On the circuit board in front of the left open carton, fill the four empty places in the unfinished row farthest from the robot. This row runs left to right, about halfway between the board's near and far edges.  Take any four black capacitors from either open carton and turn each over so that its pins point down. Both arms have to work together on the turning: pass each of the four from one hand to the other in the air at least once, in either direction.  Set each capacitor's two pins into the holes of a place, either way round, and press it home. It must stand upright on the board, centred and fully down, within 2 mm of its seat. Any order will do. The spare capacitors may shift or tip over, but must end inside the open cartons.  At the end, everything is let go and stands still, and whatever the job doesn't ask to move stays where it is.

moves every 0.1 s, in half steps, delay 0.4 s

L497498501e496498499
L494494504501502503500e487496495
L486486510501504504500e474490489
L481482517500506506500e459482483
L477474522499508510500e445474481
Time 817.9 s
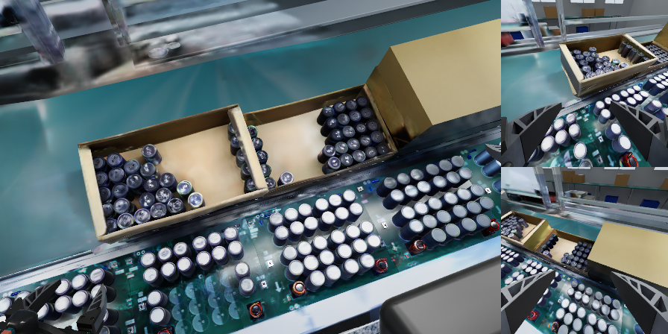C562 R613625334445557562575501566089e645593216 L422655273509556582599500489090e483639184

L475470527499510510500e435468479
L475466536499512510500e425460479
L476466543499514510500e418450481
L481464548498514512500e412440485
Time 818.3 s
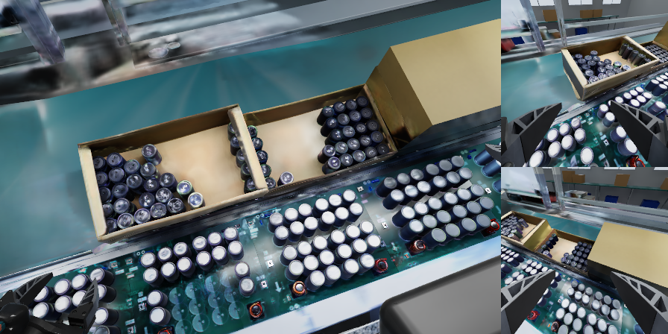C562 R613625334445557562575501566089e645593216 L419651276509556583599504486090e477636182

L485464554496516511500e409432493
L493466561495516509500e403424504
L497470569493516508500e404416514
L506480572489516507500e406410526
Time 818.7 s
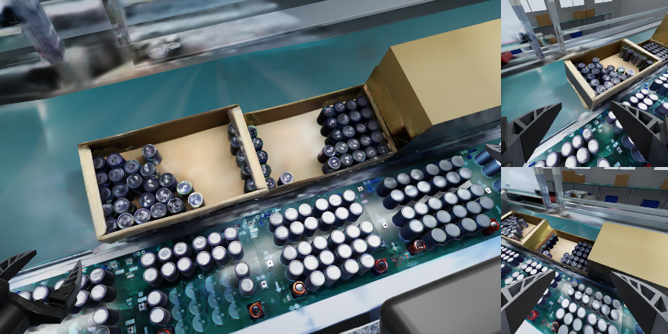C562 R613625334445557562575501566089e645593216 L414643284512556582597511479090e461628179

L513486577487514506500e410406538
L521494578487514506500e418404551
L527502580485514505500e427404563
L531512579483512505500e435406576
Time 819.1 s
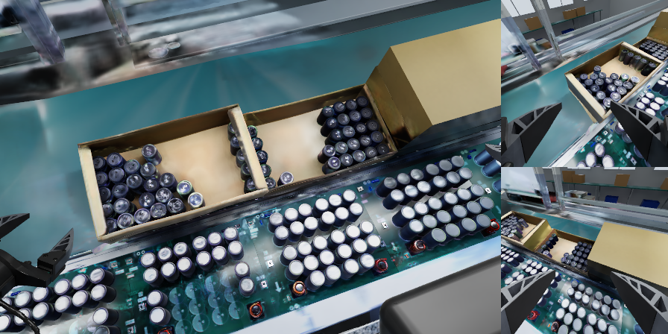C562 R613625334445557562575501566089e645593216 L412636296516558580594516470090e445615179

L536518577483510505500e446410585
L542528572483508505500e457416591
L545536569481508506500e468422597
L550546562481508506500e478432603
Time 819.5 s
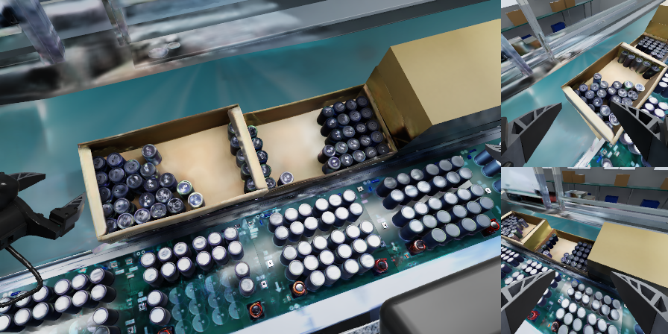C562 R613625334445557562575501566089e645593216 L416633315521565573590516460090e427594191

L548546557482506508500e488438600
L544538554484504509500e497446597
L545540548485504507500e505456593
L540548536485504507500e508466584
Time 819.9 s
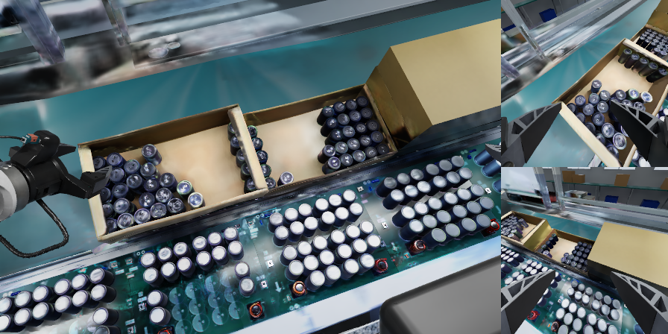C562 R613625334445557562575501566089e645593216 L424638330523573564588514454090e419578209

L536544530488502509500e512474572
L534538523491502507500e514480562
L528530516492502506500e514484550
L519522513494502504500e510490538
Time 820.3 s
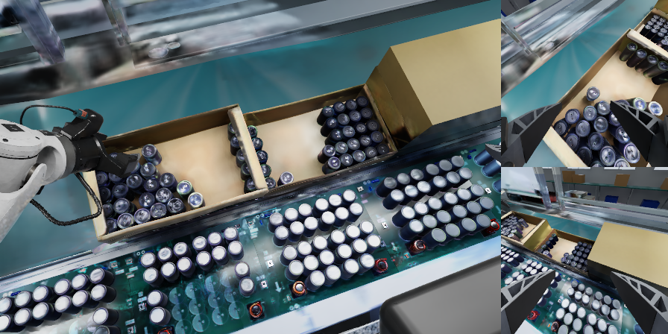C562 R613625334445557562575501566089e645593216 L433646341520580556586513451090e418567228

L511516506e507496522
L504510501e503498510
L498504499
hold
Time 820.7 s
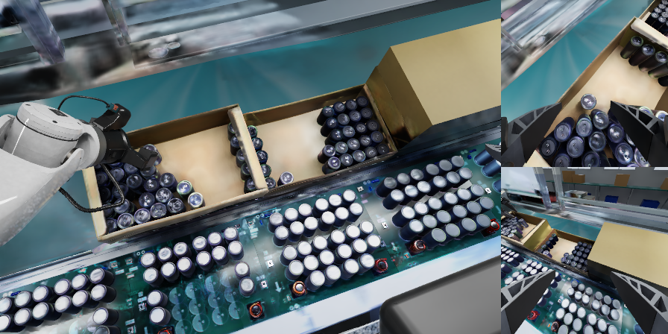C562 R613625334445557562575501566089e645593216 L439652345517584551585514449090e420563239

hold
hold
hold
L502508501497500501460
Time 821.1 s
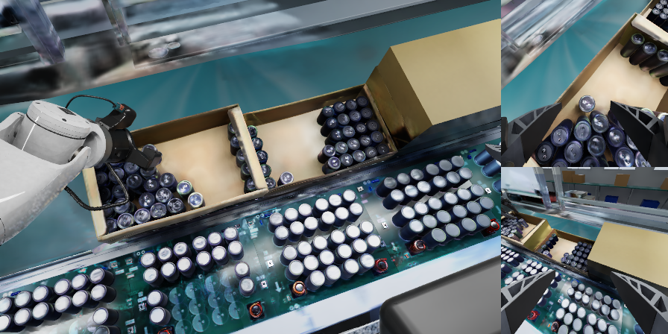C562 R613625334445557562575501566089e645593216 L440654346517585550585514448090e421563241

L503516503497500501460
L503520503500500500472
L503520503500500500491
L502514501
L503512503
L501512504
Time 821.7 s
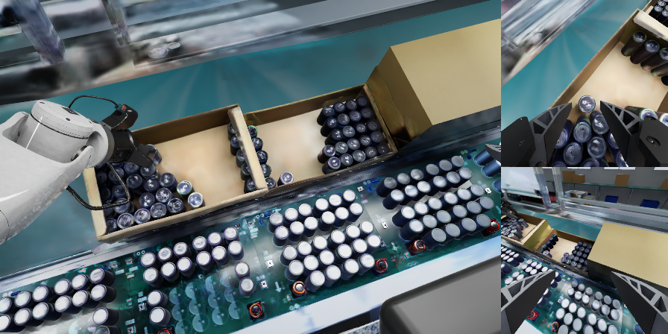C562 R613625334445557562575501566089e645593216 L440655346516585550585514448053e421563243

L501512503
L501512503
L501512503
L499512502
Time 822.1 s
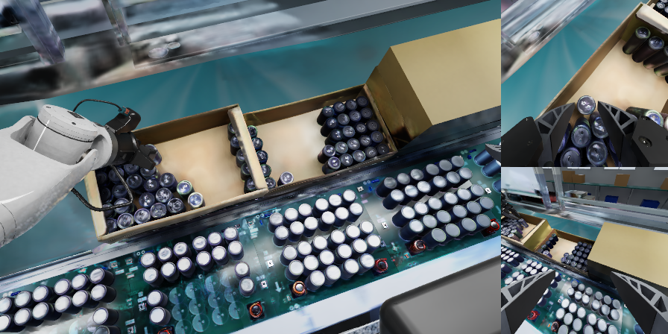C562 R613625334445557562575501566089e645593216 L441658347516585550584514448048e422564244

L499508502
L499508502
L501508503
L501508503
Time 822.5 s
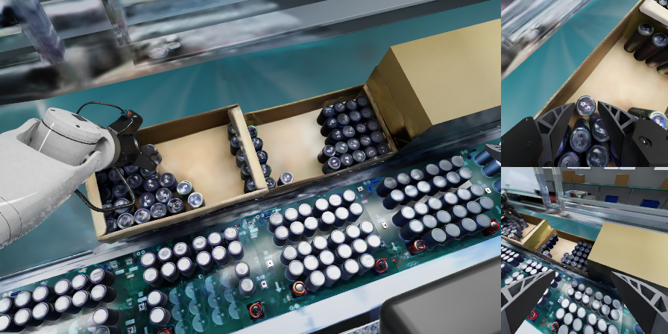C562 R613625334445557562575501566089e645593216 L441661347516585550584514448048e422564246

L501508503
L499508502
L500508500
L500504500
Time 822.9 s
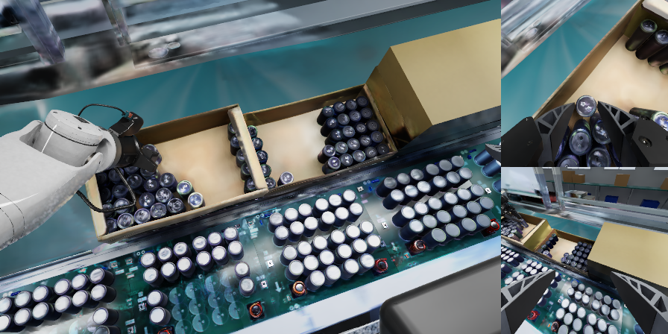C562 R613625334445557562575501566089e645593216 L441662348516585549584514448048e422565247

L499506502
L499508502e505492510
L499508502e505492510
L497502501
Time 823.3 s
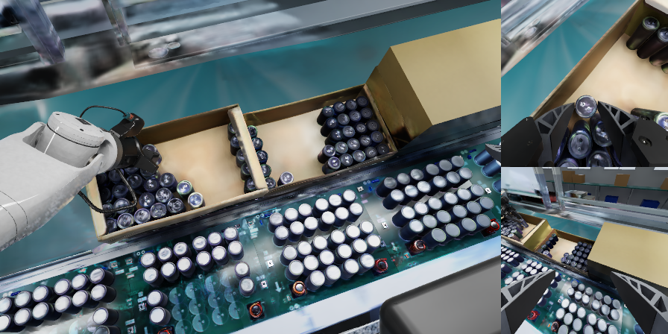C562 R613625334445557562575501566089e645593216 L441663348516585550584514448048e422566247

L499502504
L499506502
L499508502
L500506500
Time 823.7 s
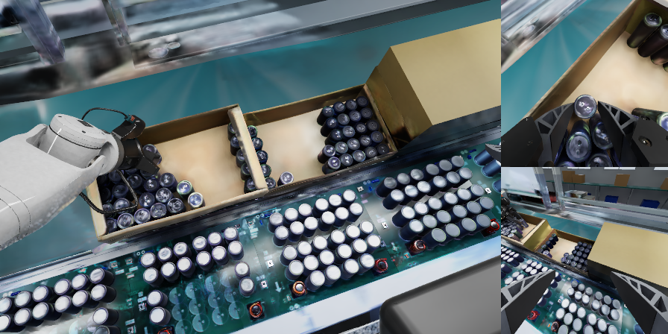C562 R613625334445557562575501566089e645593216 L441665348517585549584513448048e423565249

hold
hold
hold
hold
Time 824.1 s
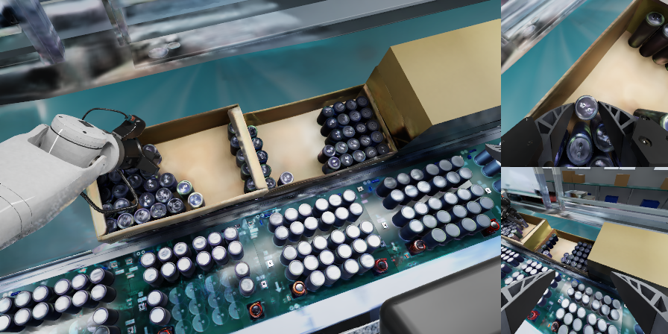C562 R613625334445557562575501566089e645593216 L440666348516585550584514448048e423565249

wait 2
L500500500500500500460
L500500500500500500460
L500500500500500500467
L500500500500500500466
L500500500500500500466
L503458492
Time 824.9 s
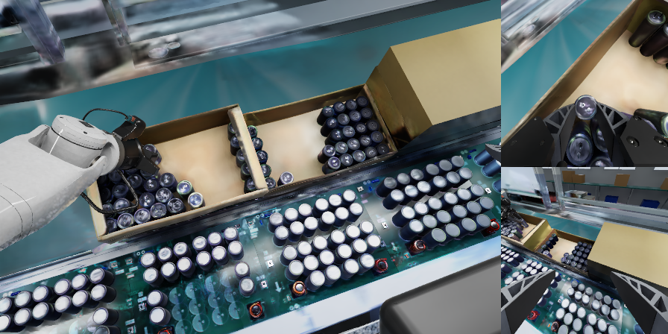C562 R613625334445557562575501566089e645593216 L440666348516585550585514448035e423565249

L505414485
L507386486505500493490
L511388481507500487490
L517414470506500477490
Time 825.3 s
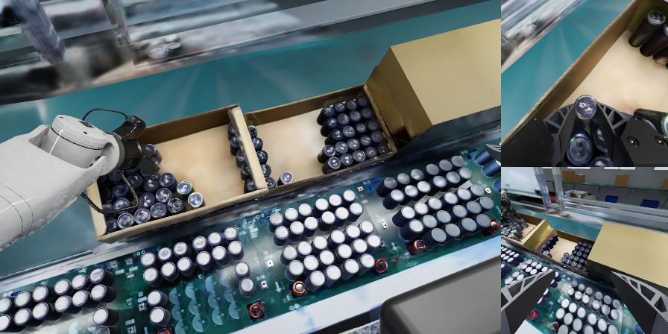C562 R613625334445557562575501566089e645593216 L441665347516586549585513448035e423565248

L524432464505502468490
L523452459505502463490
L522458461505502463490
L523464459505502463490
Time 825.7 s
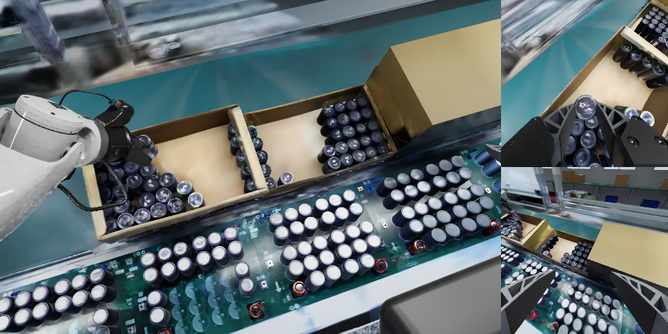C562 R613625334445557562575501566089e645593216 L444646343523584549585508448035e421560237

L524464462505502463490
L524466462505502463490
L524466462505502463490
L525466460503502463490
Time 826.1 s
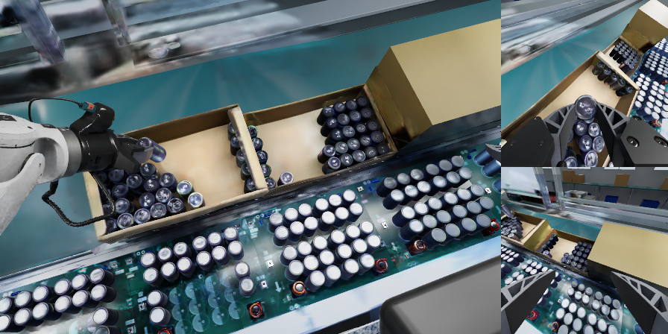C562 R613625334445557562575501566089e645593216 L449637334545574551583487446035e418565225

L525466460503502463490
L524466462505502463490
L525466460505502463490
L525466460503502463490
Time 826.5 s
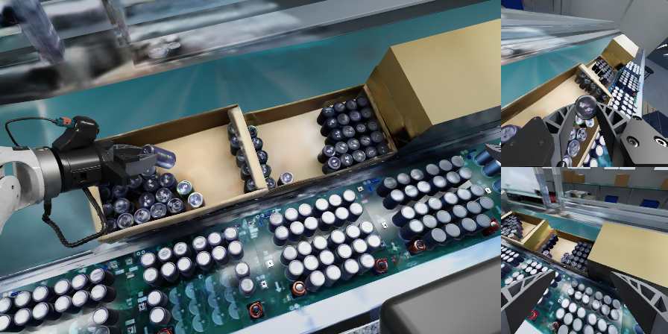C562 R613625334445557562575501566089e645593216 L455630326564558551576467444035e418571216

L525466460503502461490
L527466461503502463490
L525468460503502463490
L515480476502502477490
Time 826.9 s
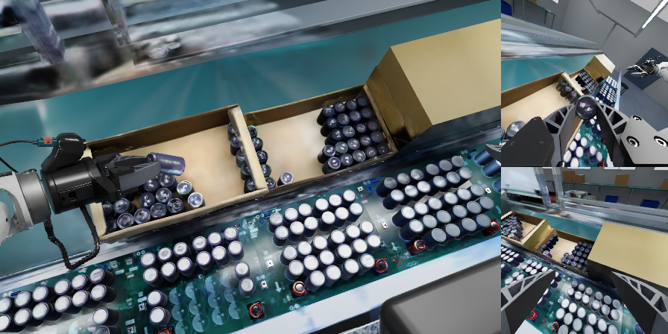C562 R613625334445557562575501566089e645593216 L460622318578538551563450441035e419578208

L505498491500500494490
hold
hold
hold
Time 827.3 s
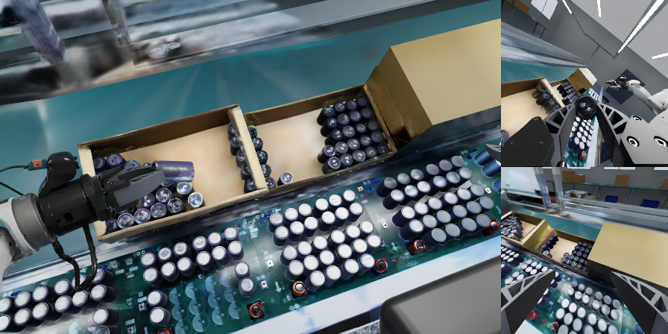C562 R613625334445557562575501566089e645593216 L465616311585516550548437439035e420583203

hold
R496498501e501498503
R485496505500494500500e509490510
R469492508502488501500e517480523
R455490514501482503500e524472534
R438488514501476504500e532464547
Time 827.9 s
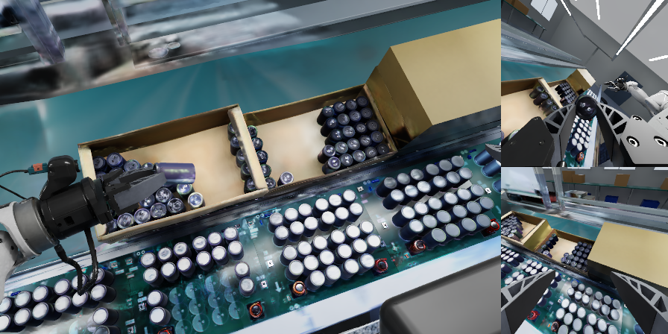C562 R613625334445556562575501566089e646593216 L466615310585514550547436439035e420584202

R420488516500472506500e534458561
R404490513499470510500e535456574
R387492506497466516500e533456586
R375494500495464520500e528460601
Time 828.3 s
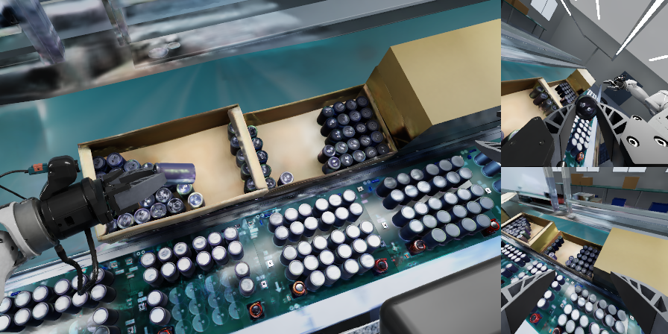C562 R605623336438555556568502573089e649589222 L466615310585514550547436439035e420584202

R363496491491464524500e521466614
R352498481485464531500e513478624
R347498471481466536500e502492630
R346496462478470539500e491508633
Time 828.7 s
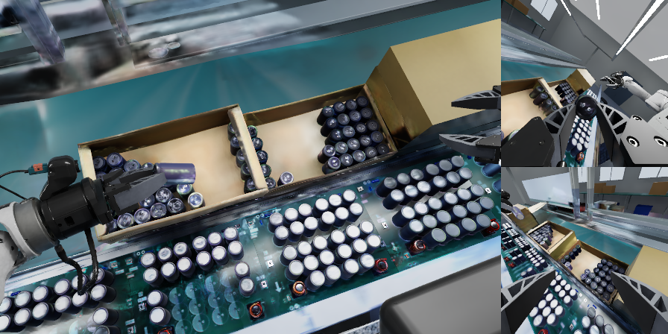C562 R584620338422548540550508586089e656581237 L466615310585514550547436439035e420584202

R347494454470474542500e479526631
R351490449464478547500e468544626
R359488450459484549500e456560616
R369488451452490546500e447576602
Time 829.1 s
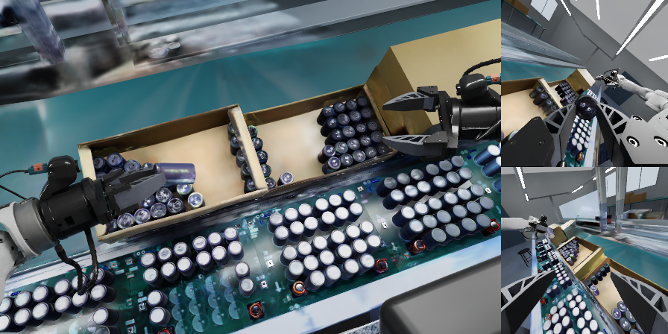C562 R554618334406529515523527593089e657577262 L466615310585514550547436439035e420584202

R378488454446496544500e440592585
R388486462442502543500e432602565
R399494468439504540500e428608547
R409498474439508535500e425610526
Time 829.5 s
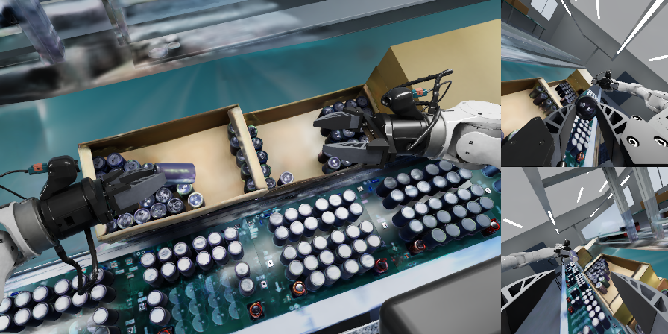C562 R524614325400496500498555584089e651587286 L466615310585514550547436439035e420584202

R420506480436510530500e425608507
R428512481436510526500e426602493
R436520483439510521500e429594479
R442522484443510518500e432584469
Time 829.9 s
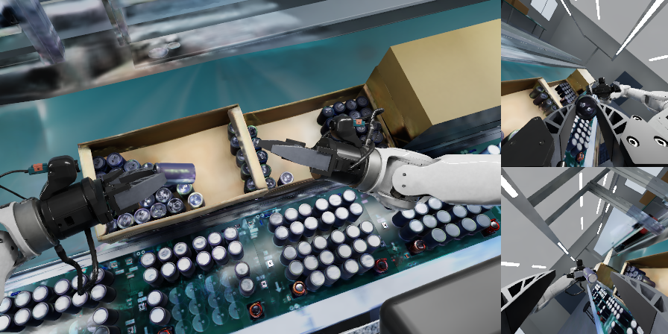C562 R502612319406468511479581555089e637607298 L466615310585514550547436439035e420584202

R450526486447510513500e439572463
R457526485452508510500e446560462
R465524485457506508500e454548462
R473520486466504505500e465536468
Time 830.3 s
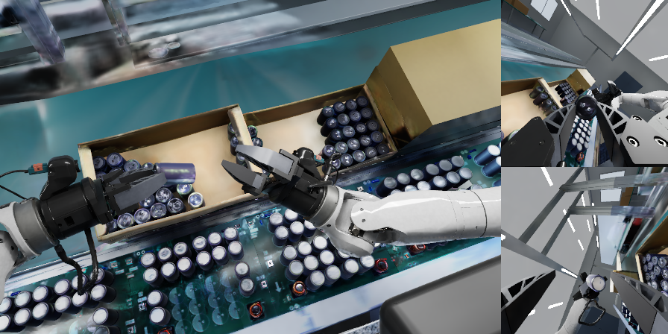C562 R488615316414463535467593517089e623627296 L466615310585514550547436439035e420584202

R480514491476504502500e475524476
R489510496487502502500e484514486
R496502499e494506494
hold
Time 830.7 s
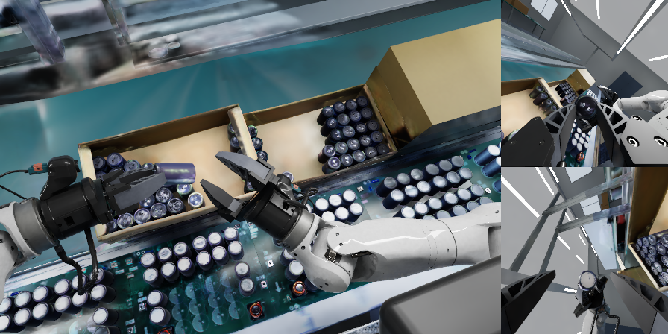C562 R480621313419472551461591488089e613638290 L466615310585514550547436439035e420584202

hold
hold
hold
R490496503498500499463
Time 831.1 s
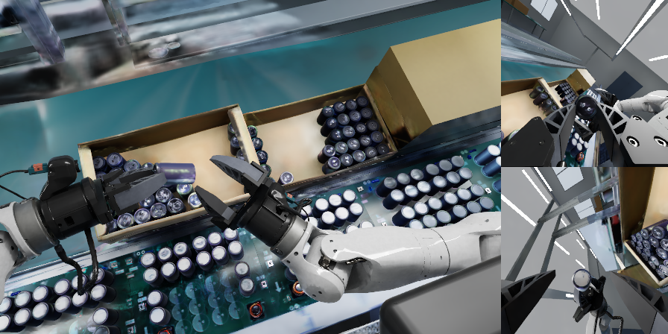C562 R478622312420475554460590481089e610641287 L466615310585514550547436439035e420584202

R481492506498500499463
R478488507500500500477
R477488505500500500495
R476488502
R477486498
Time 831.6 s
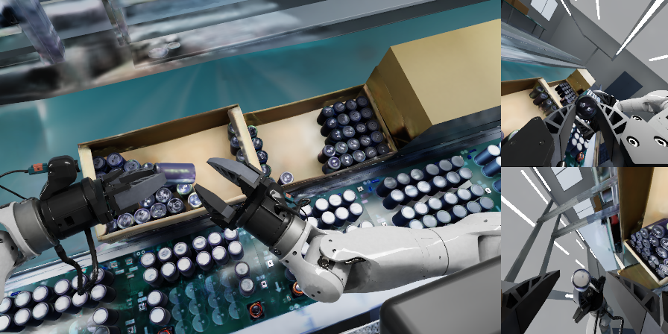C562 R477622312419476554460590480076e609641287 L466615310585514550547436439035e420584202

R488492498500500500460
R496498499500500500460
R498502499500500500462
R500500500500500500466
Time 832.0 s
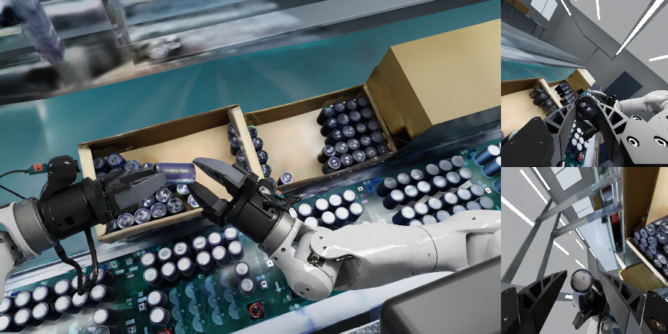C562 R472619313419476554460589480053e604642288 L466615310585514550547436439035e420584202

R500500500500500500466
R500500500500500500466
L500500500500500500518
L500500500500500500518
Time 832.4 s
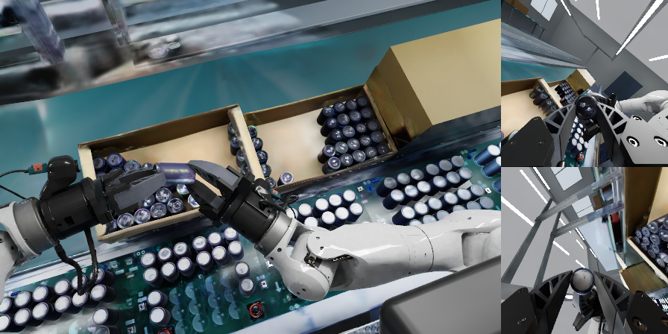C562 R471619313419476554460589480035e602642288 L466615310585514550547436439035e420584202

L500500500500500500516
hold
hold
hold
hold
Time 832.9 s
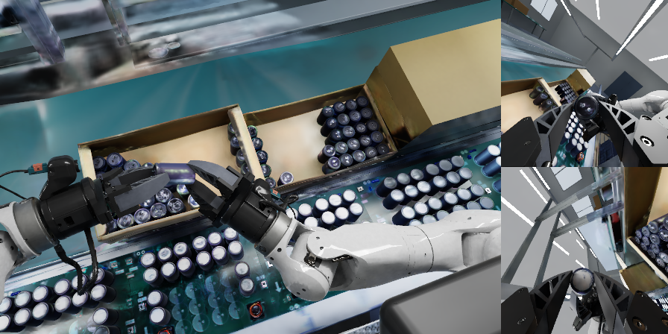C562 R471619312419476554460589479035e602642288 L466615310585514550547436439051e420584202

R509504503 L488496498
R520510505 L479490494
R520516499510496495490 L473492499499496502500
R515520493518492492490 L474496501499494504500
R510522489523488489490 L482508504495492509500
R508524488526486488490 L487516508493488513500
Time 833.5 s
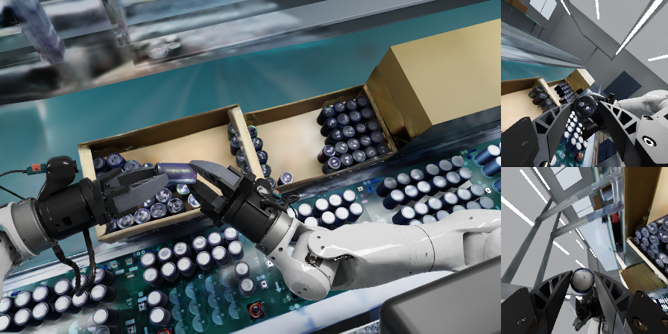C562 R472619313419476554460589480035e604642289 L465615309586514550546436439052e421584201

R506526489526486486490 L495518509493488513500
R505528487527488484490 L497518508494488511500
R505526487527486484490 L499518508494488511500
R505526485526486486490 L499520508493488513500
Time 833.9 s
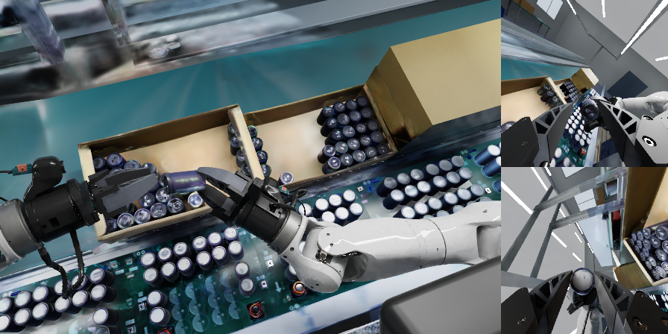C562 R475623311415474545466593489035e609638292 L461616310583520553552436443052e422586199

R506526489528486487490 L500520506494490511500
R505528487526486486490 L500520506494490511500
R504526489527486484490 L502522507494488511500
R503526484527486484490 L504520506494490511500
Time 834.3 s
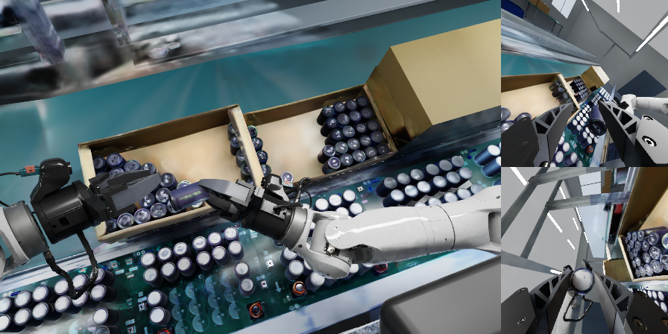C562 R476628308409476533475597503035e613633296 L460620311576529558561438451052e423589196

R505524487528486487490 L502522505494490511500
R505526487528486487490 L502522507494490511500
R506526489528486487490 L502522505493490508500
R505526487526486486490 L504522506492490510500
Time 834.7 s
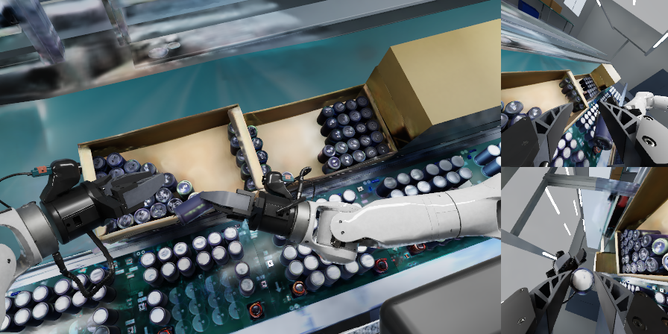C562 R476633304403481517485596522035e616627301 L460625313567539563571442460052e425591193

R505526487526486486490 L504522506492490510500
R505524487526486486490 L504522506494490511500
R506526489526486486490 L502524505494490511500
R505526487528486487490 L504524506492490510500
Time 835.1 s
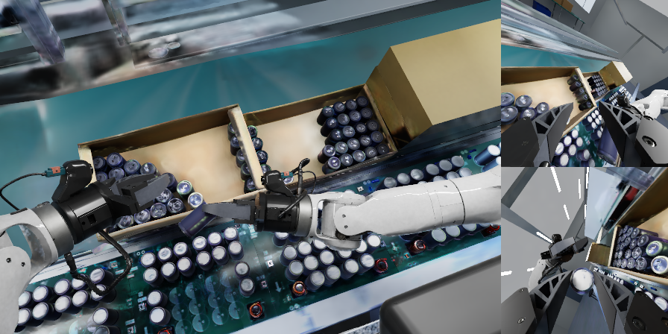C562 R477638301401488503490591540035e618623304 L460629315559547566578446468052e425592192

R504526489529486485490 L504524506492490510495
R505524487526486486490 L506524506492490510495
R505522487527486489490 L504524506492490510500
R505524485528486487490 L505524504494492511500
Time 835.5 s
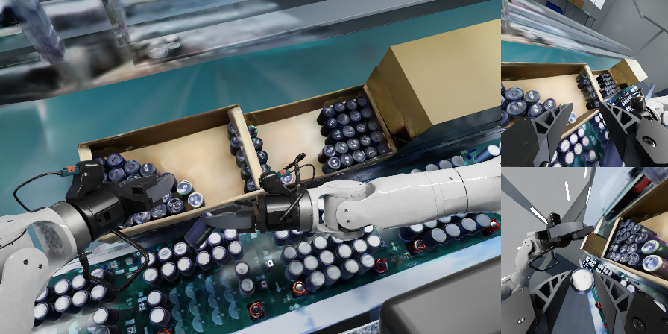C562 R478642298400497492493584554035e618619307 L460633316551553568584451476052e425592192

R505522487526486486490 L505524504494492511500
R503520484526486486490 L507526505492490510500
R503522484526486486490 L507526505492490510500
R502520482526484488490 L507526505492492510500
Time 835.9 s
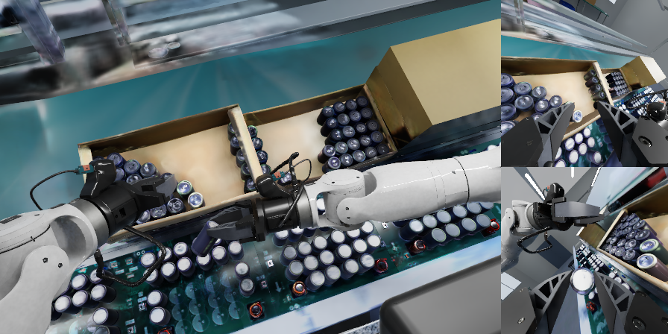C562 R479649295402512481495570572035e617615311 L460638318539561569590458487048e424590194

R502522482527484489490 L505526504492490510500
R502522482527486489490 L505526504492490512500
R504522482526486488490 L508526503490492511500
R504520482526486486490 L505526504490492511500
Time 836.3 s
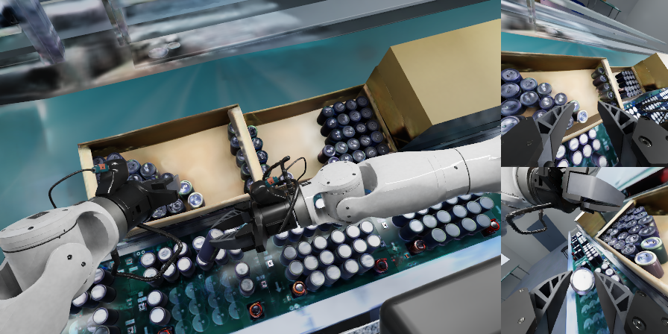C562 R480654292407526475493555583035e615611313 L460643320529567569593464496048e422587198

R503520484526486486490 L505526504492492512500
R502520484525484490490 L506528502492492512500
R503522486525486490490 L506528502492492510500
R503522486523488489490 L506526502492492510500
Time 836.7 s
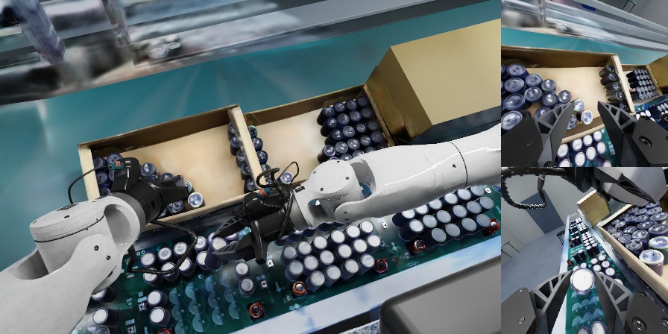C562 R481659289413540472489538592035e612608316 L460647321518572567596472505048e419580206

R500512487513492492490 L504520499494496506500
R500510489513492494490 L506516500494496506500
R501514492515492495490 L501516504495492509500
R501514490515492495490 L502518505495496509500e500492540
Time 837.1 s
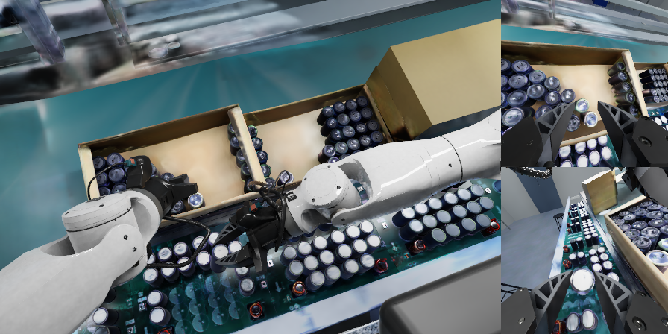C562 R482664287420553472482522596035e608606319 L461651323507576564597479514048e418573216

R503514491513492494490 L501518503495496507500e501498534
R501512492510492495490 L500518500494494504500
R500512494510494495490 L502514501494494504500
R499512496510496495490 L499512504498496506500
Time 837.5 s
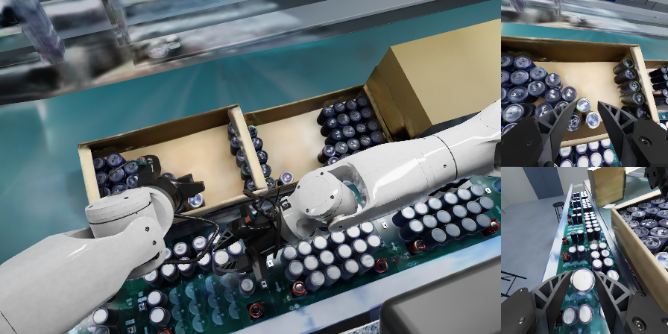C562 R483667285424560474477514596035e605605320 L461654324500579562597485519048e418569225

R499506496508496496490 L499510502
R499504496505496498490 L497510501497496503500
R499506496505498498490 L497510503496494505500
R501508496 L501508504496496505500
